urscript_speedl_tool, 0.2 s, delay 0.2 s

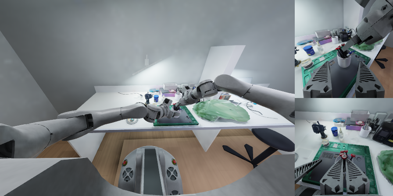R 272 435 614, -14 78 62, 98 1 21, 7. L 214 450 556, 57 50 65, 75 0 -66, 118. Base. Camera 577, 0 50 87, 100 0 0

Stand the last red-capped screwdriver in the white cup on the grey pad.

speedl(in_tool([0.003, 0.006, 0.002, -0.01, 0.02, -0.03]), a=5) # right
rq_move(204) # right
speedl(in_tool([0.000, 0.000, 0.000, 0.00, 0.00, 0.00]), a=5) # left
rq_move(3) # left
set_base([0.000, 0.000, 0.00])
